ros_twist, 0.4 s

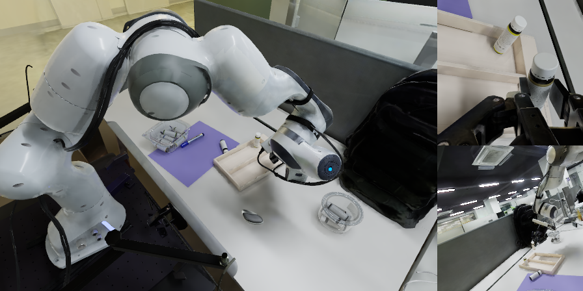R 641 -178 116, 43 69 -58, 88 -19 44, 23. Camera 43 -510 753, 47 54 -70, 75 -66 0

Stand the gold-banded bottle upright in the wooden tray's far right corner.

twist: {linear: {x: 0.022, y: -0.005, z: -0.095}, angular: {x: 0.54, y: 0.58, z: -0.48}}
gripper: {position: 0.000}
